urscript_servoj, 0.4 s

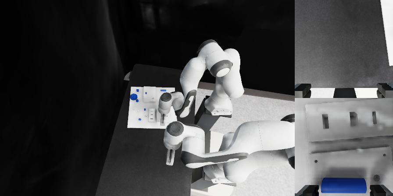R joints 24 22 1 -147 -2 170 67, 393 -66 33, 0 -1 -100, 7 -100 1, 60. L joints 0 -37 1 -159 0 119 46, 324 256 301, -4 0 -100, 0 -100 0, 78. Camera 400 562 1298, 10 -52 -85, -98 -18 0
servoj([0.4215, 0.3878, 0.0095, -2.5742, -0.0325, 2.9584, 1.1779]) # right
rq_move(58) # right
servoj([0.0052, -0.6484, 0.0114, -2.7715, 0.0083, 2.0808, 0.7967]) # left
rq_move(0) # left

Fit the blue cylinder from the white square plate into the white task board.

servoj([0.3837, 0.2956, 0.0442, -2.6065, -0.0206, 2.9130, 1.1264]) # right
rq_move(59) # right
